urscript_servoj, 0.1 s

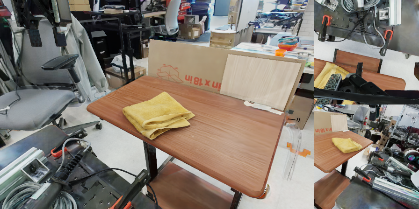R joints 9 -20 14 -144 2 112 5, 338 133 260, -19 -12 -97, -29 95 -6, 80. Camera 191 -323 349, 61 58 -53, 66 -75 -6
servoj([0.1517, -0.3559, 0.2424, -2.5136, 0.0275, 1.9501, 0.0796])
rq_move(22)

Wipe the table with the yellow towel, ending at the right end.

servoj([0.0985, -0.2591, 0.2025, -2.4853, -0.0152, 2.0444, 0.0572])
rq_move(34)
